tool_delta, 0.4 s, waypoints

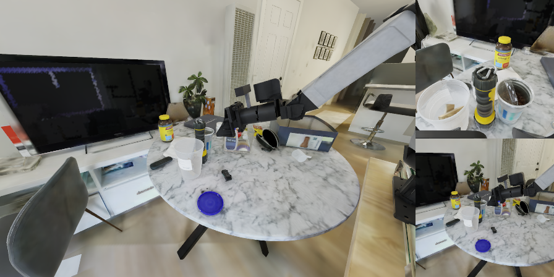R 59 213 480, -83 31 46, 48 0 88, 73. Camera 394, 0 46 89, 100 0 0

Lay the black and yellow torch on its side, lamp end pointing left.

R515499616500509500500
